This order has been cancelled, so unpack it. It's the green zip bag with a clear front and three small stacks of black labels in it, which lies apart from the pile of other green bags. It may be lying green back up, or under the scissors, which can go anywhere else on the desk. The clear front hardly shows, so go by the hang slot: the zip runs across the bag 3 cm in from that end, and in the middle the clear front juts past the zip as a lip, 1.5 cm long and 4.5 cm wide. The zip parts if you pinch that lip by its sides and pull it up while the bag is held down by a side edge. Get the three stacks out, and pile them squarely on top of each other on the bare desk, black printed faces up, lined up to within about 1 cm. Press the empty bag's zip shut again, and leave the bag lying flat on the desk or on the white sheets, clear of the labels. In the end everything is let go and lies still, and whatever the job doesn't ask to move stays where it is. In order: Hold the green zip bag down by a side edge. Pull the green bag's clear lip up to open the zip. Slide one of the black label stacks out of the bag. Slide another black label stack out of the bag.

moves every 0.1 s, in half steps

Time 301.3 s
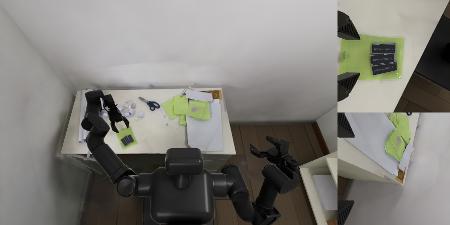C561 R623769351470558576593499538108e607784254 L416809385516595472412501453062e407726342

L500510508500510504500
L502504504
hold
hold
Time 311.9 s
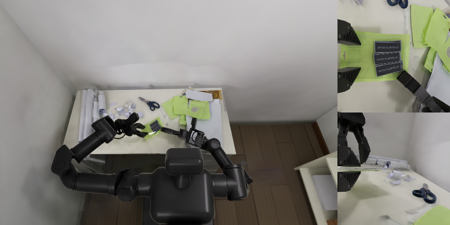C561 R484800382408520535526596513009e596794295 L456803380552582525543500410042e379728297

R498512500507502482493 L498512498507500484490
R496510498507500480492 L496516496507500482490
R494508498507500482492 L496514498507500482490
R494510498507500482492 L494516496507500482490
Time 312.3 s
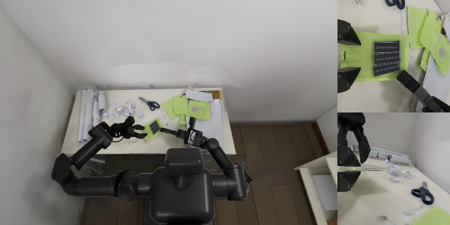C561 R483800382411528536536591518009e595794296 L455806380561574529543501410042e378735290

R492510498507502482492 L494516496507500482490
R494508498505502484492 L496514496505500484490
R498506500505500488492 L498508498503500488490
R500506502502500494492 L498502500502500494490
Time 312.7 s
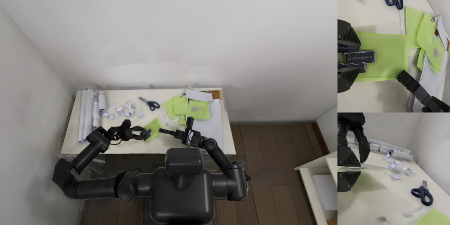C561 R481801381414534537544587522009e594794298 L455809380567567532543500410042e378738286

R502506500
R502506500
R504506502
R504506502
